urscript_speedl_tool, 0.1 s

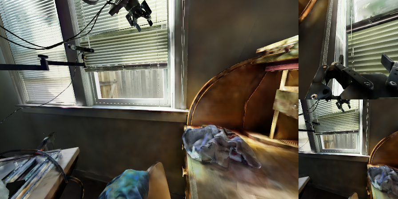R -3 -281 665, 52 66 54, -73 0 69, 86. Camera 316, -1 20 98, 100 6 0

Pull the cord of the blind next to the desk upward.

speedl(in_tool([0.023, -0.001, -0.031, 0.00, 0.00, 0.00]), a=5)
rq_move(1)
